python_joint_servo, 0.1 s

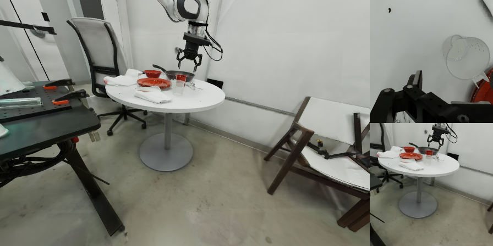R joints -13 56 -11 -60 13 110 -65, 711 -229 156, -8 9 -99, -65 75 12, 88. Camera 96 -710 257, 69 50 -52, 63 -77 11
arm.servo_j([-0.221, 0.977, -0.188, -1.054, 0.220, 1.919, -1.136])
arm.gripper.move(0.088)

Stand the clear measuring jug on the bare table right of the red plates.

arm.servo_j([-0.221, 0.981, -0.188, -1.047, 0.220, 1.922, -1.135])
